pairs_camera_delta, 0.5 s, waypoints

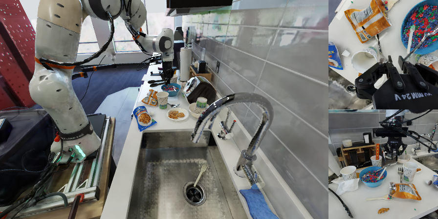R 25 -198 993, 2 85 53, 70 -39 60, 24. Camera 715, -4 -83 -55

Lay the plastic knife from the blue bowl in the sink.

position x=+7 y=-8 z=+99 rotation rx=-0.4 ry=+9.9 rz=+2.0 grip=+1
